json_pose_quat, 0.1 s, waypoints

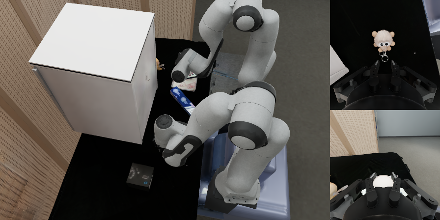R 366 -414 92, -2 -84 -55, -100 2 0, 49. L 354 190 62, 0 -1 -100, -94 34 0, 38. Camera 219 681 1317, 14 -50 -85, -97 -26 0
{"right": {"position": [0.366, -0.414, 0.092], "rotation": [0.339, 0.617, -0.628, 0.332], "gripper": 0.049}, "left": {"position": [0.354, 0.190, 0.062], "rotation": [0.002, 0.575, -0.818, 0.002], "gripper": 0.038}}

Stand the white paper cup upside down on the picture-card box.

{"right": {"position": [0.363, -0.412, 0.093], "rotation": [0.332, 0.622, -0.629, 0.327]}, "left": {"rotation": [0.005, 0.577, -0.817, 0.000]}}
